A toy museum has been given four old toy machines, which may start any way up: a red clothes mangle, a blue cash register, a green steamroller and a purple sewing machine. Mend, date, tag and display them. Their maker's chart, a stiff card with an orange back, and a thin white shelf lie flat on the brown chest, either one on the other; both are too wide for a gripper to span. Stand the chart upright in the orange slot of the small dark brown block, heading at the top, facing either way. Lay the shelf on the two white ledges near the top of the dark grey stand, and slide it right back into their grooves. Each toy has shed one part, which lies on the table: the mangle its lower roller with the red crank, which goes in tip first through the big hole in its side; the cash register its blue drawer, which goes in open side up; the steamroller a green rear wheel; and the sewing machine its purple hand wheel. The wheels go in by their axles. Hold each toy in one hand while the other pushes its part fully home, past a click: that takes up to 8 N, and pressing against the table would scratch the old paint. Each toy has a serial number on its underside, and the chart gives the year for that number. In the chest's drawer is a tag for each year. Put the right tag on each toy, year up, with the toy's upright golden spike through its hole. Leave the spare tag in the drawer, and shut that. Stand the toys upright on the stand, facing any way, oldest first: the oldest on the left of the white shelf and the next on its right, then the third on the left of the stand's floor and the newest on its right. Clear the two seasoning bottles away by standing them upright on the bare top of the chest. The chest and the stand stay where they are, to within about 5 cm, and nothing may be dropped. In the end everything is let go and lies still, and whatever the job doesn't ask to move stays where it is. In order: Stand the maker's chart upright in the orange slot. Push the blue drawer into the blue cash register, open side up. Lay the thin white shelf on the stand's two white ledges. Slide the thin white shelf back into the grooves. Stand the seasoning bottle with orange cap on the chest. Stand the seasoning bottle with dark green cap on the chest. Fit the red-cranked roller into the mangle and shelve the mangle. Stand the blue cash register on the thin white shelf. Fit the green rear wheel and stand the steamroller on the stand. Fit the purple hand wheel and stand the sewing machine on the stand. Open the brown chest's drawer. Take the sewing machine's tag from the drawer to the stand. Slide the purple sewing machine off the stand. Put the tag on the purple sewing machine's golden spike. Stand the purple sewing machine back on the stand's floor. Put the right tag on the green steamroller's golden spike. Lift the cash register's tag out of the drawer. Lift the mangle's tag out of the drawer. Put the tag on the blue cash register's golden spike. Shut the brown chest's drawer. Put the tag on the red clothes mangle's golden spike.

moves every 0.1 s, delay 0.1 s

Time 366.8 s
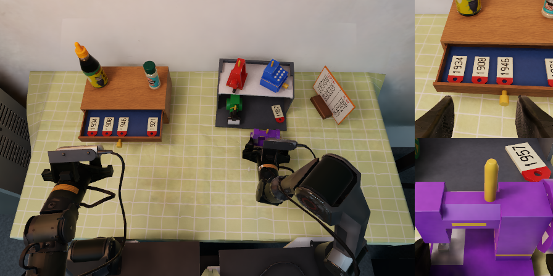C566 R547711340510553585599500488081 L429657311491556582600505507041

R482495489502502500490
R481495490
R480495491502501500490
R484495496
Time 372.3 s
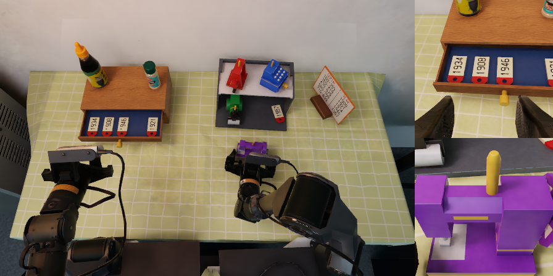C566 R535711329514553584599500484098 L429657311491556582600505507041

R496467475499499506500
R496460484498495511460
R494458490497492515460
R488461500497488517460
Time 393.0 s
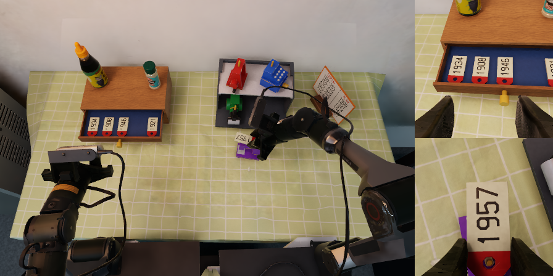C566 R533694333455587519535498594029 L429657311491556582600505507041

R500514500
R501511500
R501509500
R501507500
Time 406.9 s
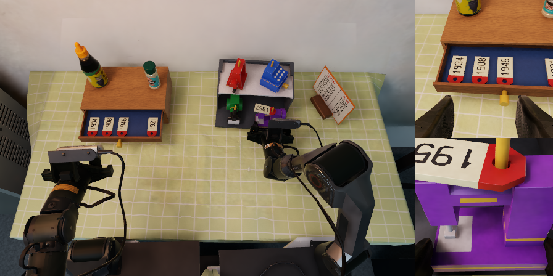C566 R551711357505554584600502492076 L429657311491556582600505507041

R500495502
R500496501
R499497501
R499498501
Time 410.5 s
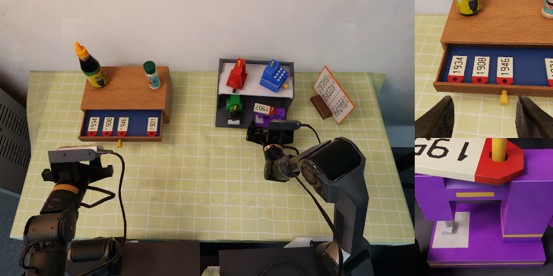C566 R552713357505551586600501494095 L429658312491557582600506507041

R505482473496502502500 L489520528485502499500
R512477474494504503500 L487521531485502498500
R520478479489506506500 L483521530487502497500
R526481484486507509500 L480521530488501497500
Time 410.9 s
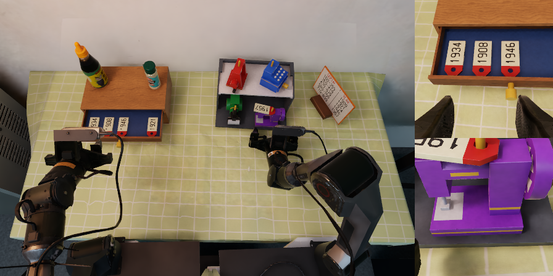C566 R554709349506556583600503491095 L426665320494571570600506503041

R525481487484505513500 L477521528488501497500
R521479487484503515500 L476522527488501497500
R515476486486499517500 L476525524488501497500
R510474486488497519500 L477527521488502497500
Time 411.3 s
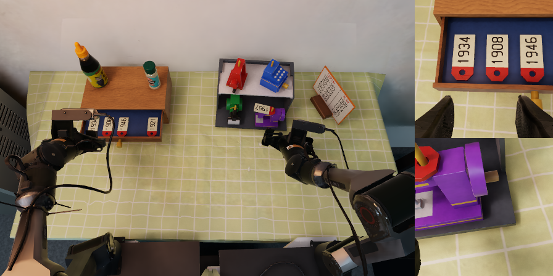C566 R562703344502571571597516482095 L418673330496581558600504501041

R509471488489496520500 L478529519490502496500
R509470490490495520500 L480530517491501496500
R510466492493494520500 L487528515494501497500
R509463494496493522500 L494524513497500498500
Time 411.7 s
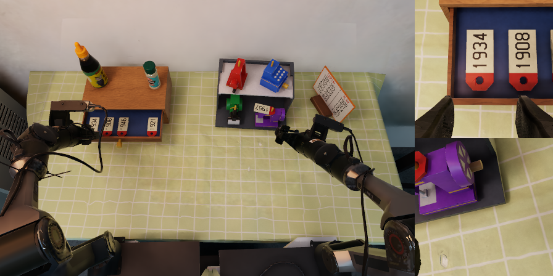C566 R566696339485579559592534479095 L412683336500588548600501499041

R504470498500494516500 L497514509
R502472498502494512500 L498505506
R503473499504494509500 L499501503
R503471500504495509500 L500500502
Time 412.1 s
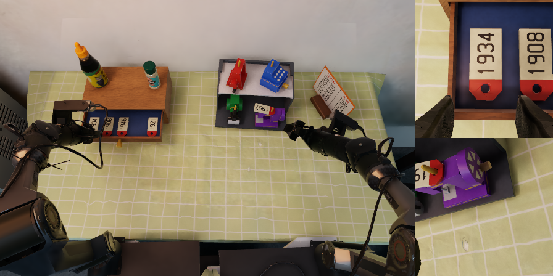C566 R569689337468576556584550480095 L410688339500589546600500499041

R502473500504495508500
R501479501504496505500
R501482501504497504500
R501483501505497503500
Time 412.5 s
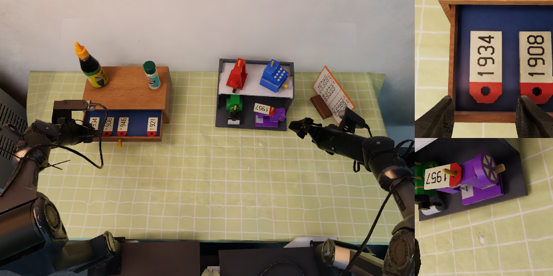C566 R570683336459572556580557484095 L410688339501589547600500500041

R501482502505497503500
R501481502505497502500
R501481502505497502500
R501482501505497502500
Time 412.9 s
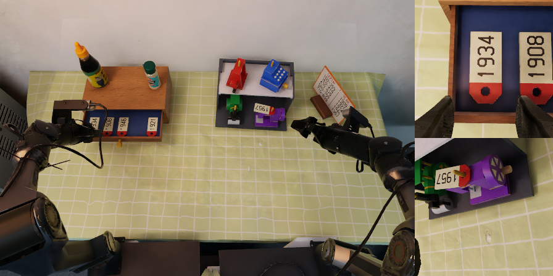C566 R570681336456570556578561486095 L410688339501588547600500500041

R501486501504498501500
R500489502504498501500
R500490503504499500500
R500491503503499500500
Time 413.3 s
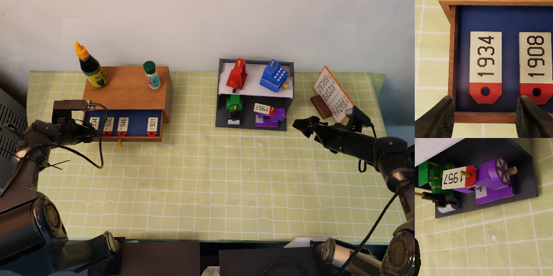C566 R571679335454568557577562488095 L410688339501588547600500500041

R500491503503499499500
R500492503
R500493502
R500496501
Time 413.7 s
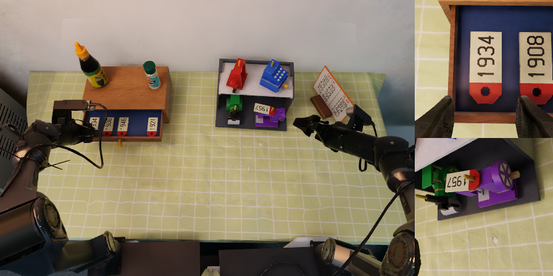C566 R571677336454567558577562489095 L410688339501588547600500500041

R500498500
hold
hold
hold
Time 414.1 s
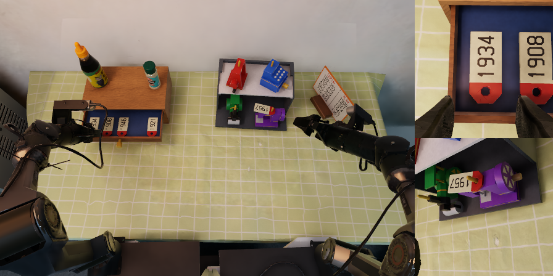C566 R570677336454567558578562490095 L410688339501588547600500500041

hold
L501510503
L502518505500501500500
L502518505
L502517505
L502515505
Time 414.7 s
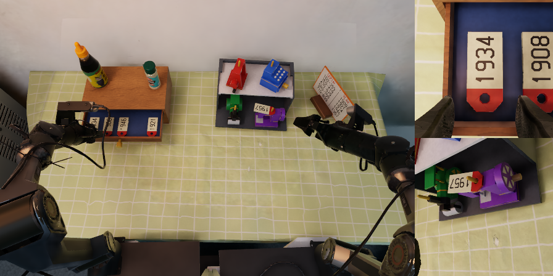C566 R571677336454567558578562490095 L410693341501588547600500499041

L502514504
L501513503
L501510502
L502511500
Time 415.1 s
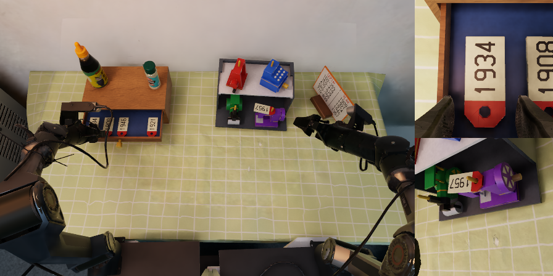C566 R571677336454567558578562490095 L410696343500588548600500499041

L502512499
L501514498
L501514496
L500512495
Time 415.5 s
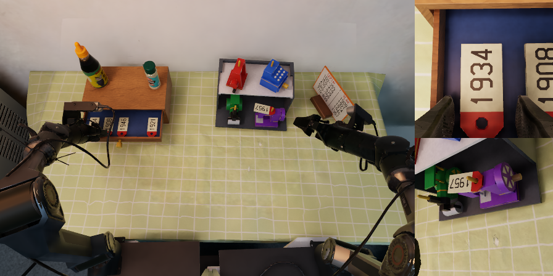C566 R571677336454567558578562490095 L411698345501587549600500498041

L500510494
L500510494497501500460
L500509493497501500460
L500509493497501500471
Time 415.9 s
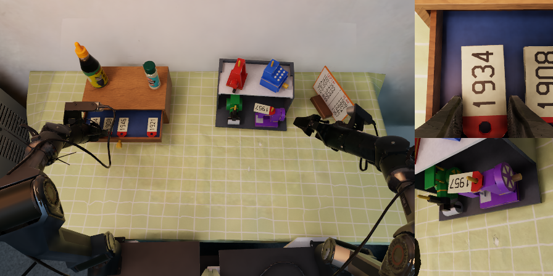C566 R571677336454567558578562490095 L411698345501587549600500498029

L500509493497500500471
L500508493497500499471
L500508494
L500508494
L500508494
L500508494
L500508494
L500508494
L500508494
L500508494
L500498494
L500488494
L505481495497501499490
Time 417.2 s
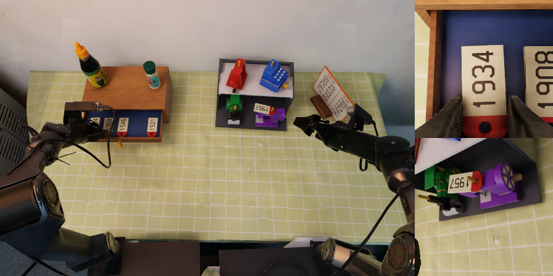C566 R571677336454567558578562490095 L411698345501587549600500498029

L510474498
L519471503500504499490
L527470508501505499490
L535471510501506499490
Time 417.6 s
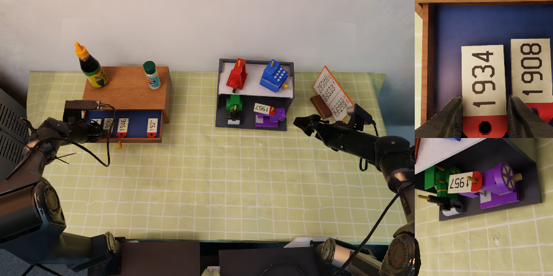C566 R571677336454567558578562490095 L414695343503590544600499496029

L540473510501506499490
L542474508501506499490
L543474507501506500490
L542474505501506500490
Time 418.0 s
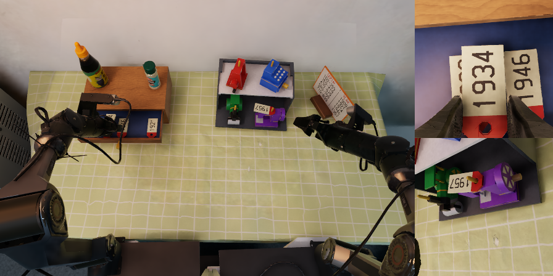C566 R571677336454567558578562490095 L427690344507591541599498489029

L542473503501505500490
L542473501501505500490
L542472500502504501490
L541472498503504501490
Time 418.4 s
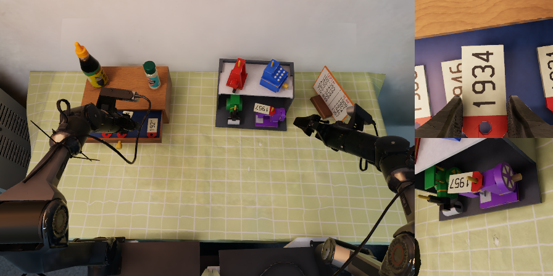C566 R571677336454567558578562490095 L441686344509592539598498482029

L540471497503504501490
L540471496503503501490
L540471496504503501490
L541473500504503501490
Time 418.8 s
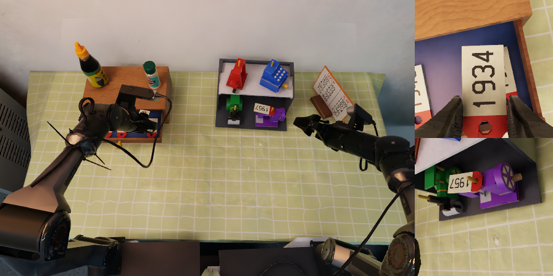C566 R571677336454567558578562490095 L454681342510592538597499477029

L541475503504503500490
L542480507503504500490
L542487509501504500490
L542492510500504500490
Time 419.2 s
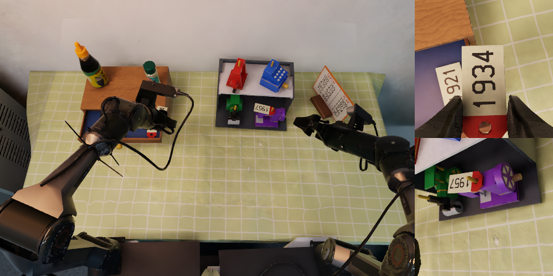C566 R571677336454567558578562490095 L468677343511591539596501472029

L542493510500504500490
L542494508501505500490
L542495507501505500490
L543496505501504500490
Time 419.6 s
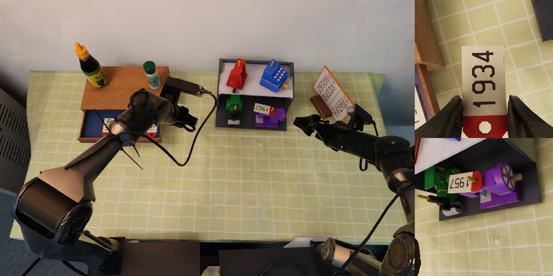C566 R571677336454567558578562490095 L482678345512592537594501466029

L543496504501504500490
L543496502501504499490
L543496500501504499490
L543497498501504499490
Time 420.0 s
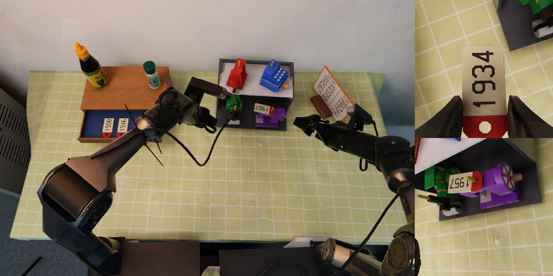C566 R571677336454567558578562490095 L496681346514593535592501461029

L540497497501504500490
L529495498
L524495500
L521495501502501499490
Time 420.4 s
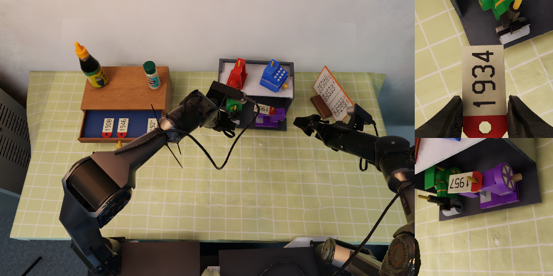C566 R571677336454567558578562490095 L507683344515593533590501456029

L521494501
L519494501
L514491501
L509491504
